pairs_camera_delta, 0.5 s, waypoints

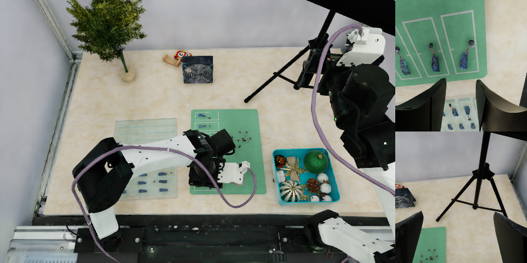R 295 -153 689, 8 -81 58, 100 8 -2, 86. L 10 151 957, 21 49 85, -15 87 -47, 39. Camera 959, -2 -49 -87

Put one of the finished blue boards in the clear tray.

R: position x=+0 y=+0 z=+0 | L: position x=+2 y=+7 z=-1 rotation rx=-1.0 ry=+0.6 rz=+0.2 grip=-1
